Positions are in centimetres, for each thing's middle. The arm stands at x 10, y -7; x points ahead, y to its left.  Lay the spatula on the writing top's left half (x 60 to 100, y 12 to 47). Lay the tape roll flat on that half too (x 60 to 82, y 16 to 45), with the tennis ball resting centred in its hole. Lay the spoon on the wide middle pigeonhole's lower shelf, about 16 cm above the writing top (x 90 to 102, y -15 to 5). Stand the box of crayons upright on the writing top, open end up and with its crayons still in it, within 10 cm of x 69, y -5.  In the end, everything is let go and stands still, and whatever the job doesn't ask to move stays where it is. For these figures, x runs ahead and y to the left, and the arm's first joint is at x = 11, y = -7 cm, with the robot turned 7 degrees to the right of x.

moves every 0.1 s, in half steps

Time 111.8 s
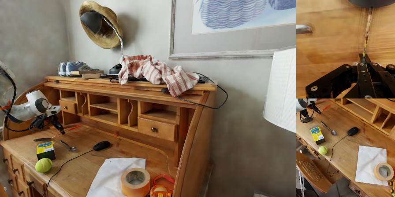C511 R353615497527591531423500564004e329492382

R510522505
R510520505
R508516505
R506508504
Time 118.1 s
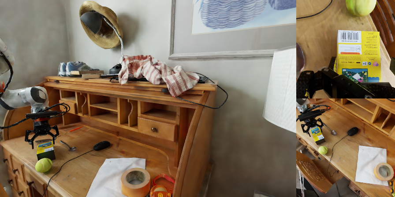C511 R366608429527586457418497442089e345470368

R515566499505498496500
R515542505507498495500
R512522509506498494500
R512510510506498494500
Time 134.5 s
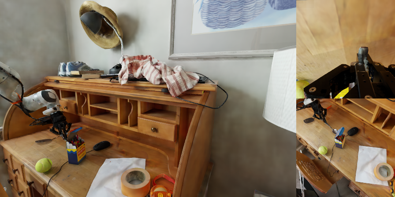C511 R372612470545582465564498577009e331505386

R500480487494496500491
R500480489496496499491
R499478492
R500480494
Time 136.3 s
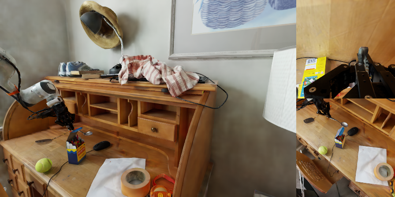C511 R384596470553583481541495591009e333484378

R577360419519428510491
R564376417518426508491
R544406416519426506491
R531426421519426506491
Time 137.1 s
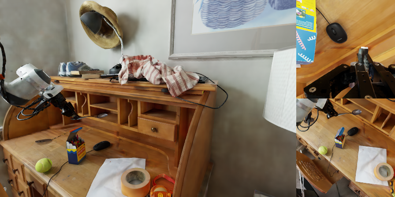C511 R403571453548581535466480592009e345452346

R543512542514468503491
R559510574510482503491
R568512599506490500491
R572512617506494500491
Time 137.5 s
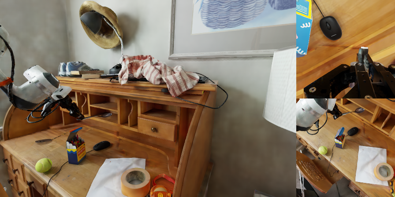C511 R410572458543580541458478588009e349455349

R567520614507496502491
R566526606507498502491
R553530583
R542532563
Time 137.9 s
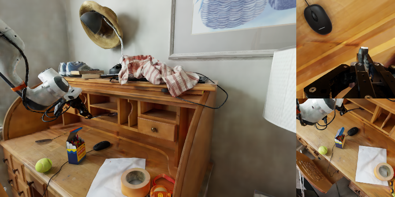C511 R417574468542580542457477587009e354461357

R528524547
R519512536
R515504529
R513498525
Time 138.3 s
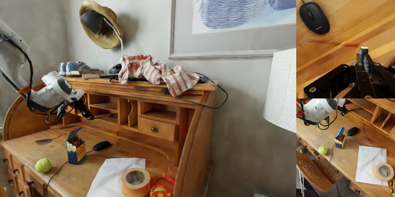C511 R419577472543580542457477587009e355464360

R512498521
R512500521
R511500517
R507502514
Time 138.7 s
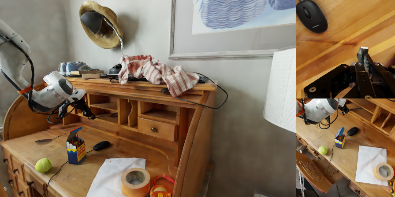C511 R420577473543579543457475587009e355465361

R503502509
R499502504
hold
hold
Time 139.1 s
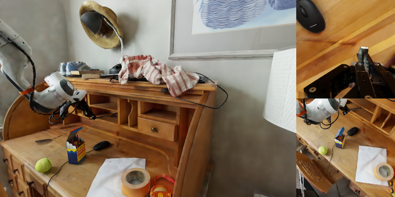C511 R421578475542579544457474587009e356466362

R499498496
R499498496
R499498496
R499498496
R499498496
R499498496
R499498496
R499498496498500501527
R499498496498500501527
R499498496498500501525
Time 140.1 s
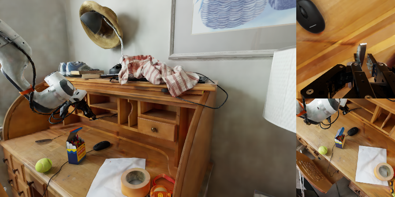C511 R420578475542579545457474586024e356466362

R501498496500500500516
R486490486500500500507
R470484477
R445472460
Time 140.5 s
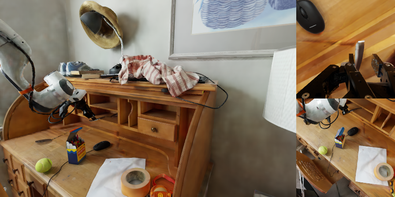C511 R419577474542579545456474586036e355465360

R425464444
R422456424499506503500
R424452408498512507500
R488462383491532516500
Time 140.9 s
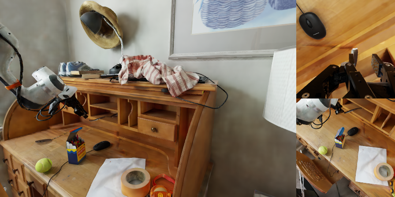C511 R409572467541580544458474587036e350458354

R548472363487550524500
R596480355483562530500
R618488355483566530500
R620498361483566530520
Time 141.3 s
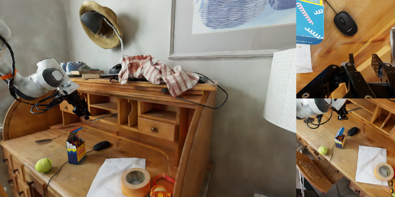C511 R423568448540588526490476597037e353453344

R616506367487564528520
R611518371489562527517
R611524377492562524507
R609534378494560524500
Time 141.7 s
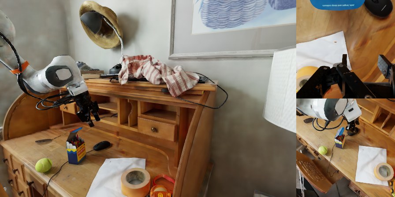C511 R438570429534594511520481596056e356452341

R610542381496558523500
R612556381497556522500
R613564383499554522500
R613572383500552523500
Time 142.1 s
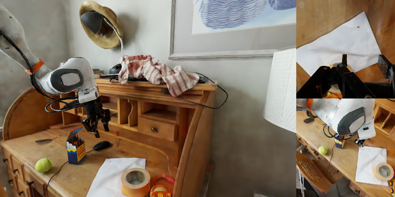C511 R455577407523597503552485584056e364454340

R611576383500550523500
R611578383501548525500
R609578384501548525500
R602574395500544523500
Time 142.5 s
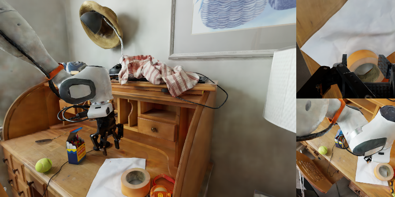C511 R470588387511599501572492569056e374459341

R595570408499542522500
R576558434498534518500
R562548454497526514500
R542532481497516510500
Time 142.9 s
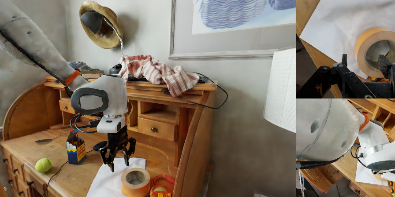C511 R480595374503600500583497556056e383466341

R525520497498510505500
R515512507498506505500
R509508507497504503500
R508506504497504503500
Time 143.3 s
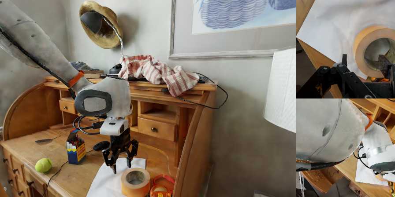C511 R481596375502600500583498555056e385468342

R509506501497506503500
R508508499499506503500
R508506497
R508506497
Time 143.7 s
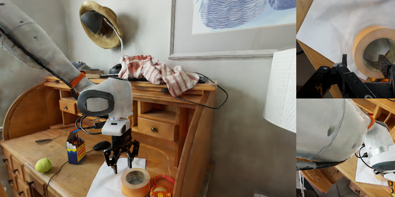C511 R482597375501600499584500554056e386469343

R503502497
hold
hold
R498496501
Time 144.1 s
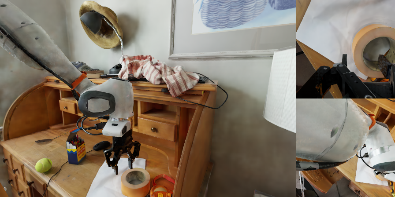C511 R483597375501600499585500553056e387470343

R497496499
R497498499
R497498499
R497498499
R497498499
R497498499
R499528496
R501558491
R503588486
R509608484
R515600488
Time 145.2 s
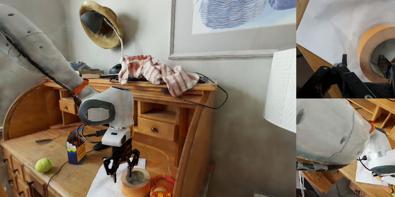C511 R481607372499600498586502551056e389473344

R519582493501494496500
R520550501502494495500
R522524509502494495500
R521510511504494494500
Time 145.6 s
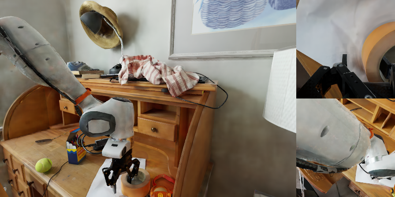C511 R481614371498600497586503551056e392478346

R519506512504494494500
R516508509504496494500
R513510508502496495500
R510510505503496497460
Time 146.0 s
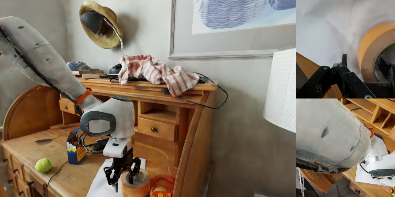C511 R483614372500600498585501552054e392478346

R508508504501496497460
R505506502501498497460
R503502501500500500460
R496482499500500500467
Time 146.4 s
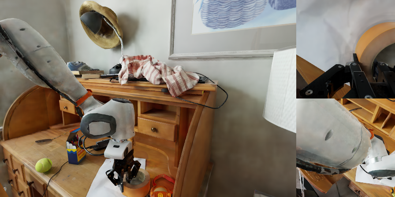C511 R484615372501600499585500553022e393479346

R489464498500500500477
R461448491500500500478
R433430486500500500478
R433432484
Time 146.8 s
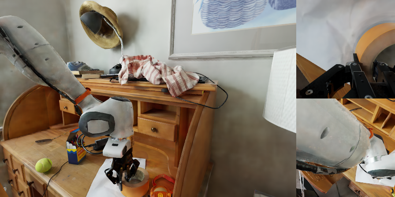C511 R483614372501600499585500553022e392477345

R441440485
R459454485
R472466482
R479474484
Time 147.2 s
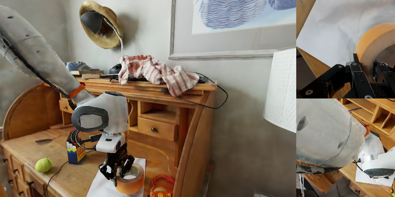C511 R478609372500600500584499554022e388472344

R484478485
R486482490
R492488495
R497496499
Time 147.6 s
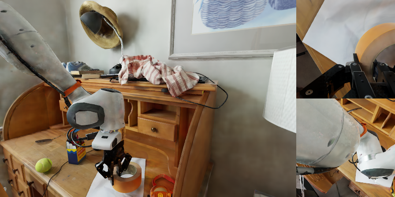C511 R475606370501600499584499554022e386469343

hold
R505504502
R505506502
R505506502
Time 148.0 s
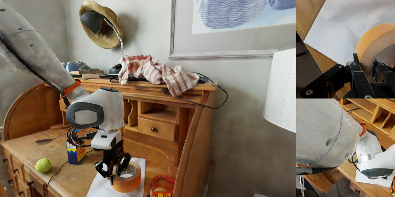C511 R475606370501600499584500554022e385468342

R505506502
R505506502
R505504502
R505504502
R505504502
R475498507
R446488509
R393474515498496501490
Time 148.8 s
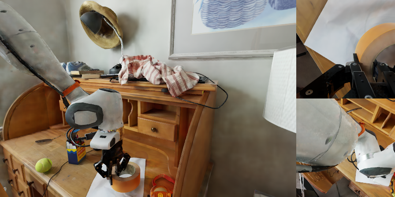C511 R473607372501600498584500554022e384467343

R346458515
R309440514499494503490
R292430512501494504490
R285424505503494503490
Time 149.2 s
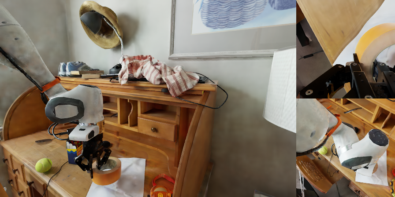C511 R451603376501600495583502556022e372459341

R288424502503496503490
R290428501504496501490
R291432503504496501490
R293438511505494502490
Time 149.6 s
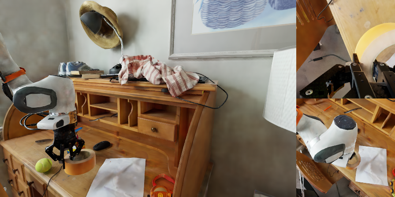C511 R423595380501600494581503558022e358448330

R295444516505492502490
R298452528505490502490
R302458535505488502490
R310470550505486502490
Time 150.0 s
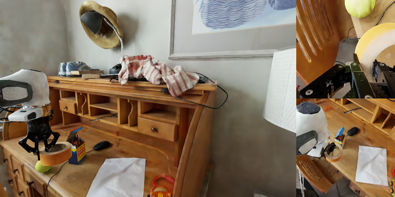C511 R394591386501600496578502563022e348444320

R317480558503484503490
R334500575503480501490
R345516590503478501490
R365536608503476503490
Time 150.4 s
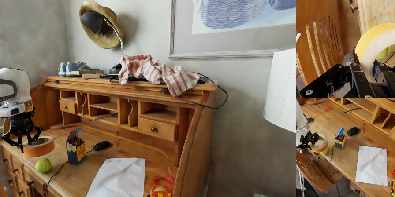C511 R369590398502600497570500571022e343443321

R379554624503476503490
R393568639501476504490
R400578647501476502490
R418584644499480503490
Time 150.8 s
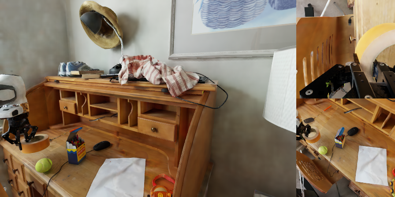C511 R352598416503600500559498580022e341448337

R435586638499486503490
R462584624499494503490e507578631
R481582611e511580617
R493570581
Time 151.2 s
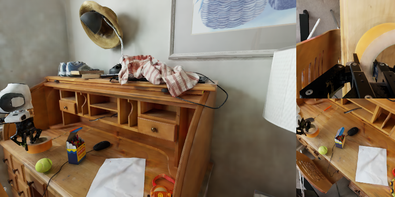C511 R345609432502600500556499583022e341457354

R502560552
R505538530
R502518516
R500504511
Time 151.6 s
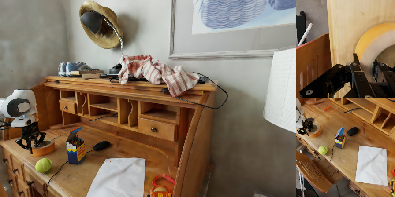C511 R346616436502600499556499583022e341463361

R498496507
R499494504
R499496503
R501496502
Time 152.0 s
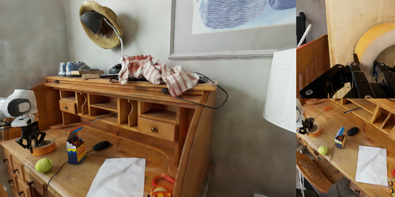C511 R346616437502600500556499583022e342463362

hold
hold
hold
hold
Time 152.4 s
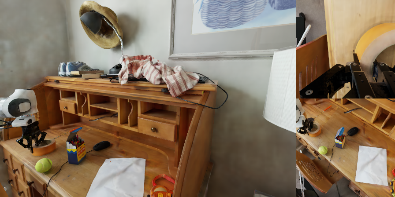C511 R346615438502600500556499583022e342463361

hold
R499498498498498501528
R499498498498498501528
R501498497498500501528
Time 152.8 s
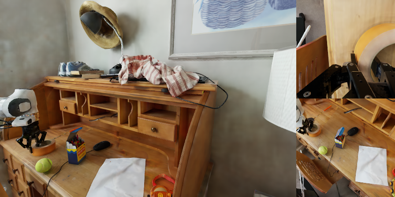C511 R346615438501600500556499583035e342463361

R500500494498500501519
R500482489498500501510
R500462489
R504430488
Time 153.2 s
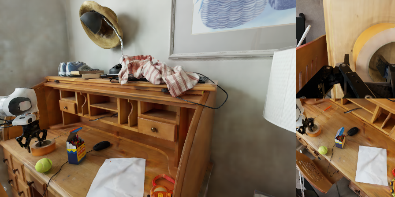C511 R346613438502600500556499583050e342462360

R505402485
R539420448497498499500
R571448408495498498500
R602474370495496498500
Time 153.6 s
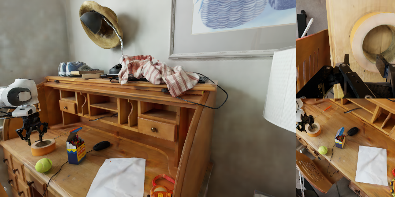C511 R350602437502600500557499582050e343456353

R622490350495496498500
R618488355496496499539
R605482373499496498539
R577480402504496499537
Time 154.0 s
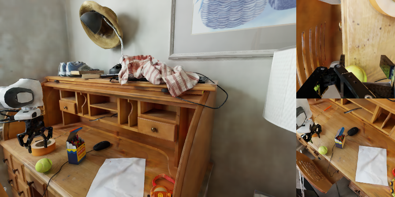C511 R370601415503600493557504582067e347451342

R554482427506496498526
R526488454506496500517
R508492476506494500508
R498496490506494500500
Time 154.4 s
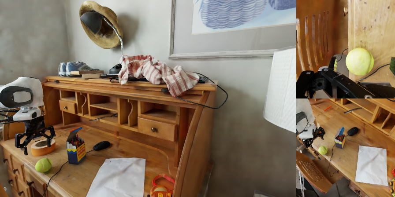C511 R376599408503600493557504582089e348448337

R499500496506496500500
R499500498506496500500
R499502498506496500500
hold
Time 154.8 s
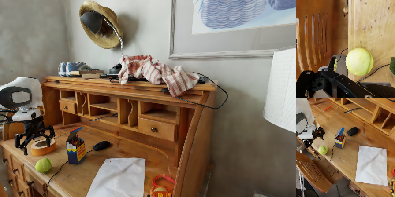C511 R376599408504600495556502583089e348448337

hold
hold
R496498501
R497498503
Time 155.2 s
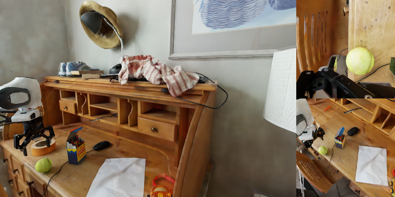C511 R376599407504600496555501584089e348448336

R497500503
hold
hold
hold
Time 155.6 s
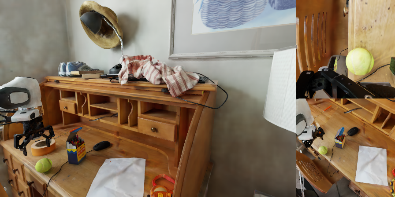C511 R375599407504600496555501584089e348448336

R511528496
R524556491
R536582483
R545602477
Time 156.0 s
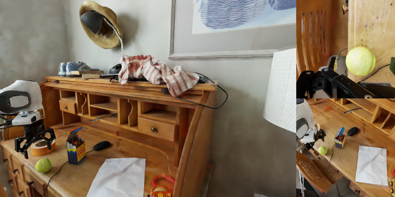C511 R378604405504600497555500583089e349449339

R541594479
R534580483
R523552494
R515530505
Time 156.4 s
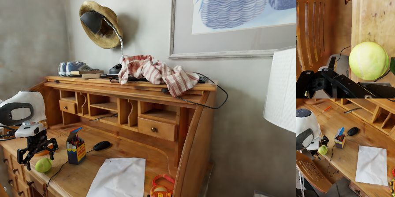C511 R382613401504600496555501583089e353454346

R510516511
R507510512
R507510512
R506512511
